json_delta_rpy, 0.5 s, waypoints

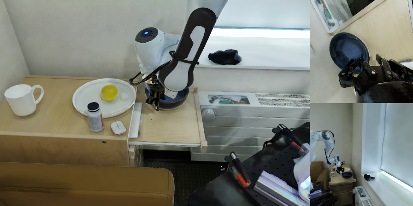R 550 154 216, 15 -25 -96, -49 82 -29, 50. Camera -71 564 829, 66 -41 -64, -53 -85 0

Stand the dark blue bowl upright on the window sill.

{"arm": {"position": {"x": 11.0, "y": -1.6, "z": -14.8}, "rotation": {"roll": -0.5, "pitch": -0.4, "yaw": 0.2}}}
